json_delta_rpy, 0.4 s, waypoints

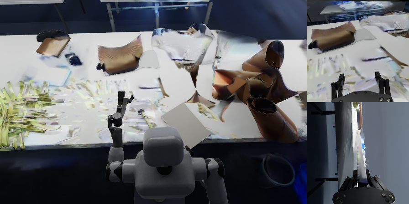R 240 -201 21, 91 42 -3, 3 0 100, 18. L 572 231 245, 95 -14 -29, -15 -99 0, 72. Camera -177 43 1282, 55 -1 -83, -2 -100 -1

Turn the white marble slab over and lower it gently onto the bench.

{"right": {"position": {"x": 0.5, "y": -1.9, "z": -12.7}, "rotation": {"roll": -0.5, "pitch": -0.9, "yaw": -0.5}, "grip": 0.00}}
